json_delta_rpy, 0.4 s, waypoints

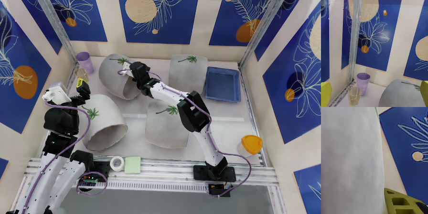R 513 87 198, 92 18 -34, 39 -39 83, 11. L 246 330 373, 95 25 16, 23 -96 17, 93. Camera -180 -42 930, 51 1 -86, 3 -100 1

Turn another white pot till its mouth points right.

{"right": {"position": {"x": 38.7, "y": 3.4, "z": 3.9}, "rotation": {"roll": -1.1, "pitch": -1.8, "yaw": 20.4}, "grip": 0.00}, "left": {"position": {"x": -0.1, "y": 0.0, "z": 0.3}}}
